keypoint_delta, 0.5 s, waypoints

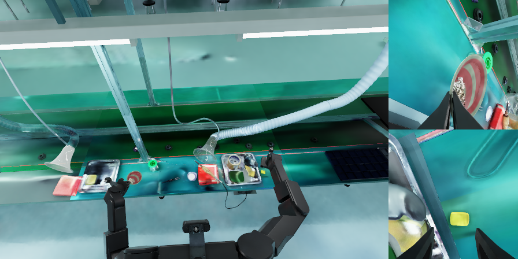R 463 1164 617, -3 98 20, 96 8 -28, 47. L -434 1111 486, 19 68 70, 51 -68 53, 3. Camera 1228, -1 77 63, 100 2 0

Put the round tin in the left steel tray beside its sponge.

R505525510498502499506501495 L424501506463511497471504498
